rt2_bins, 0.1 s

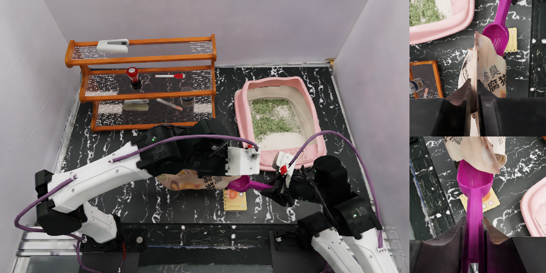R 109 -157 182, 36 82 -44, 91 -41 -2, 20. L 141 -28 279, 25 -62 -75, -94 5 -35, 6. Camera -166 10 934, 51 1 -86, 0 -100 -1

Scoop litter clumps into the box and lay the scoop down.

0 127 130 129 125 128 129 255 128 128 128 128 128 127 255
